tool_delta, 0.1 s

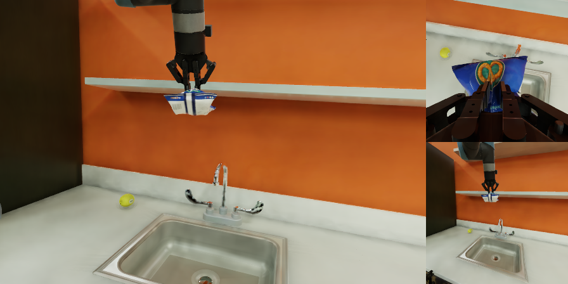R -58 -34 676, 6 90 44, 99 -1 -12, 15. Camera 552, 1 16 99, 100 -6 0

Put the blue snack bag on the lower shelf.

R540485437494502514501
